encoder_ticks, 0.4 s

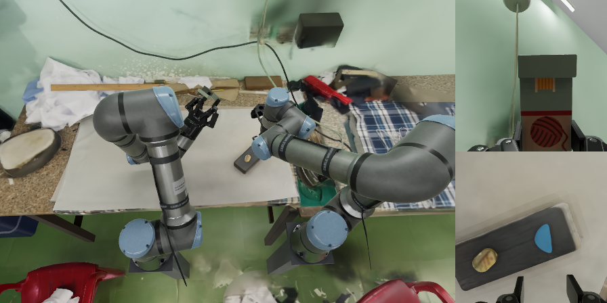R joints -53 -88 -128 -54 90 13, 400 -168 102, -1 0 -100, 40 -92 0, 46. L joints -81 -127 -128 120 45 -36, 466 54 343, 60 -62 50, -72 -70 1, 48. Camera -186 36 1078, 50 -3 -87, -4 -100 1
1448,1041,593,1431,3076,2199,46,1128,599,593,3419,2563,1637,48

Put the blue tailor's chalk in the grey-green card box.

1445,1027,578,1467,3077,2189,46,1129,594,600,3427,2564,1629,7
